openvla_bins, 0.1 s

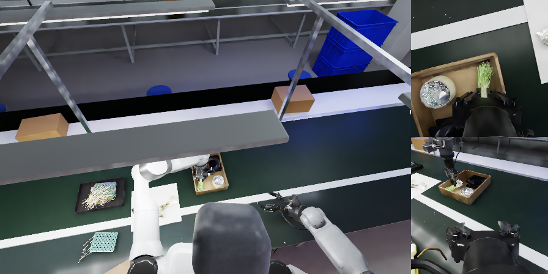R 322 343 1161, -52 -4 85, 74 -52 42, 87. L -30 291 1353, -1 63 78, -100 -4 3, 12. Camera 1257, 1 -63 -78

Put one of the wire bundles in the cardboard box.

128 128 128 128 128 128 254 127 127 128 128 128 128 70
